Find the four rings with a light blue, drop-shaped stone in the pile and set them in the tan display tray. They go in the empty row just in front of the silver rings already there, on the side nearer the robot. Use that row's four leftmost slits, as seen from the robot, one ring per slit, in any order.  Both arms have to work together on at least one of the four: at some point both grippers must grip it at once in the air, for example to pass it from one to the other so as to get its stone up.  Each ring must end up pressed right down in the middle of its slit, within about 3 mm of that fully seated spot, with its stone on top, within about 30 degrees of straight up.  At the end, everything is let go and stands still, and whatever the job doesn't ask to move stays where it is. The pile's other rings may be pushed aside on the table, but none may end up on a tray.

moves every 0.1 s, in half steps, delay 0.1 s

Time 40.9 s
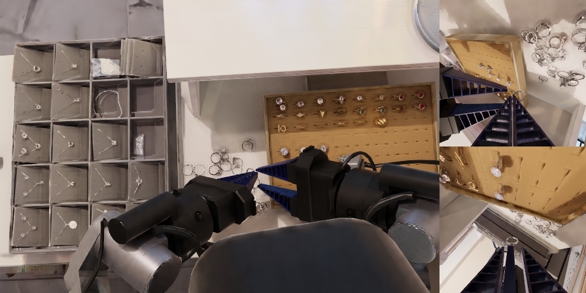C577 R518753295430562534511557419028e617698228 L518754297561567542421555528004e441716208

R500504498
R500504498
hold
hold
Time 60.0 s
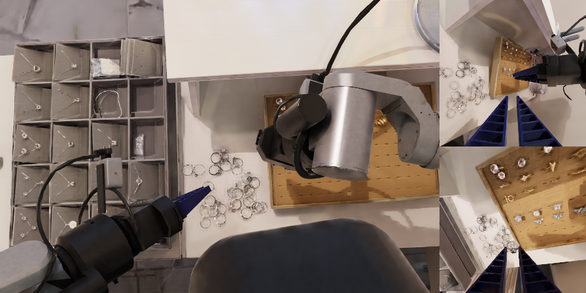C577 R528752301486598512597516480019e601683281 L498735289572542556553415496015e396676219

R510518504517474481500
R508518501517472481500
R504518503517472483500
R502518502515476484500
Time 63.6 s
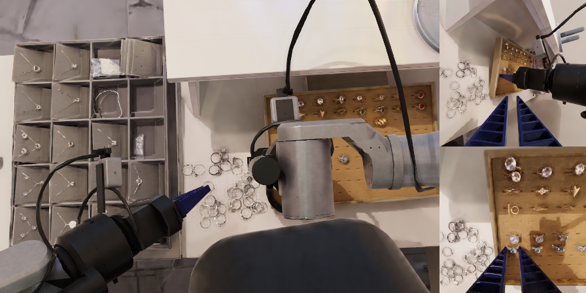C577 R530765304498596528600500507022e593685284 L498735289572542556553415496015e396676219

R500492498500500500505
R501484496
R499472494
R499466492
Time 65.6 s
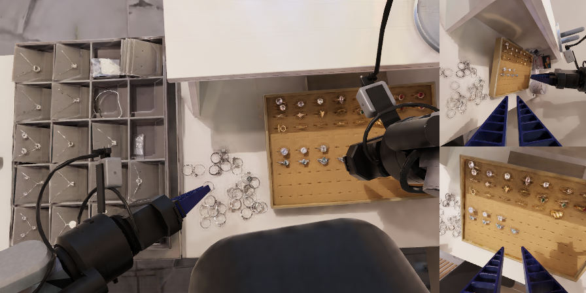C577 R560749303476595522592516535028e628654266 L498735289572542556553415496015e396676219

R512498500
R508498501
hold
hold
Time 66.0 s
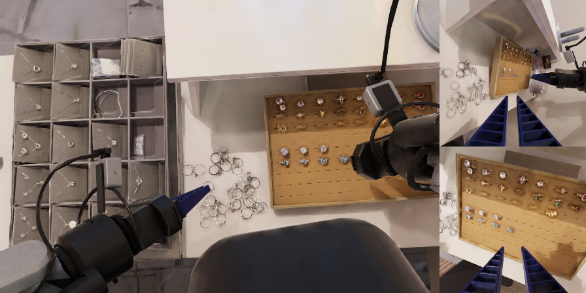C577 R561749303476595521592515536028e629652265 L498735289572542556553415496015e396676219

hold
hold
hold
hold
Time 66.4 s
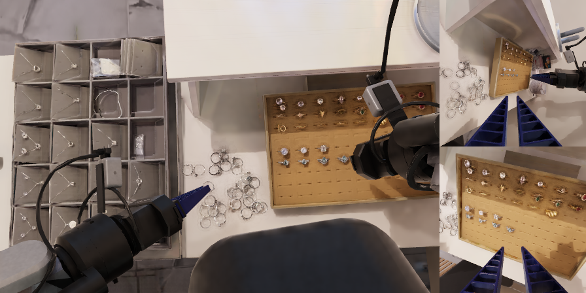C577 R561749303476595521592516536028e629652265 L498735289572542556553415496015e396676219

hold
hold
hold
hold
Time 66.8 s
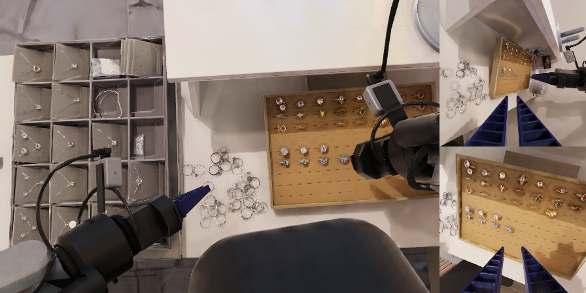C577 R561749303476595521592516536028e629652265 L498735289572542556553415496015e396676219

hold
hold
hold
hold
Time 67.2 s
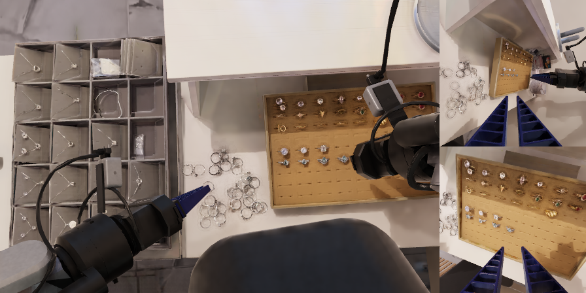C577 R561749303476595521592516536028e629652265 L498735289572542556553415496015e396676219

done
